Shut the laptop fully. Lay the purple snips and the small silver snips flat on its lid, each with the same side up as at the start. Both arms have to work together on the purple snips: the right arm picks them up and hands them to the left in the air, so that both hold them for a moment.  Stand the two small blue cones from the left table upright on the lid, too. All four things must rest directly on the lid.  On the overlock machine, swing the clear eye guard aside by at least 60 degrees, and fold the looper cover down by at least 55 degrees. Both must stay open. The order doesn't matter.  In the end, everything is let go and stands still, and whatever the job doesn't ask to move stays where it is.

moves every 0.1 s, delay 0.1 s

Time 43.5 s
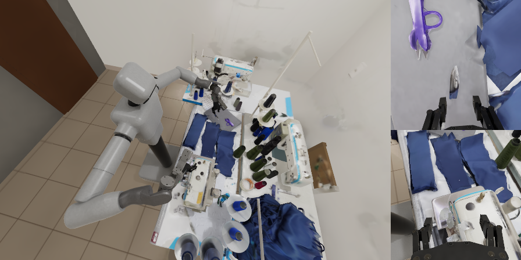C559 R491695317535567565588499453072e391654254 L550759454519596478419503441042e465678494

L488472505488491490512
L487472506489491491508
L487472506490490491512
L487473505489490491508
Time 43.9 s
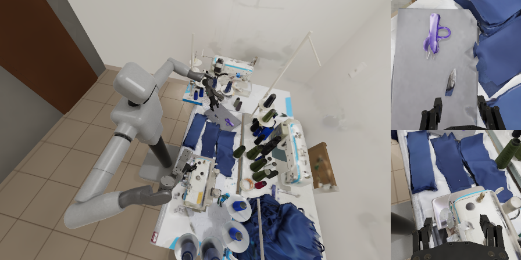C559 R491695317535567565588499453072e391654254 L547746455537586465429501429056e451666503

L489486505495495496505
L493500505
L498502500
hold
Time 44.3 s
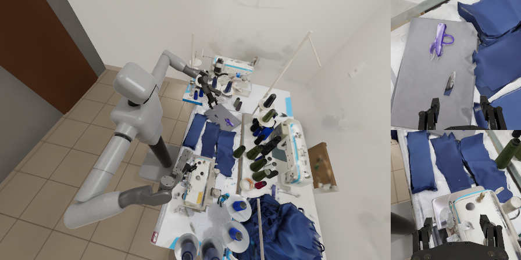C559 R491695317535567565588499453072e391654254 L544740456544581461434500425062e445654505

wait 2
L493496505
L488490510
L481483517
L476479521
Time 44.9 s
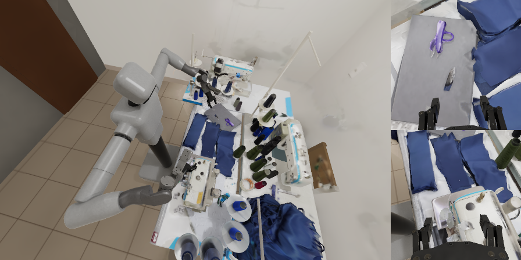C559 R491695317535567565588499453072e391654254 L541738459544581461434500425062e442649505

L474477524
L474477524
L474477524
L474477524
